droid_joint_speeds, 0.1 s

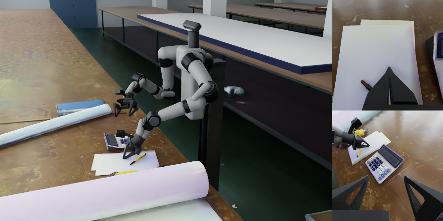R joints 10 16 -25 -145 -1 76 -27, 458 33 120, 45 65 -61, 71 -68 -20, 89. L joints -13 68 -27 -105 64 32 5, 522 332 17, 58 -13 -80, -21 -98 0, 0. Torso joints 686. Base. Camera 852 1862 823, -31 -89 -34, -94 33 0

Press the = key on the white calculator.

[0.00, 0.00, 0.00, 0.00, 0.00, 0.00, 0.00, 0.01, -0.04, -0.06, -0.01, -0.02, 0.01, 0.06, 0.05, 1.00, 0.000, 0.000, 0.000, 0.00]
